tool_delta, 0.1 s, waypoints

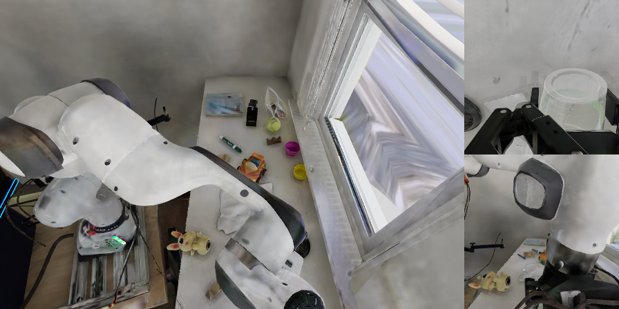R 55 700 153, -13 92 37, -97 -3 -25, 66. Camera 720, 0 77 63, 100 0 0

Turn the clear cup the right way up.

R491495495501496493499
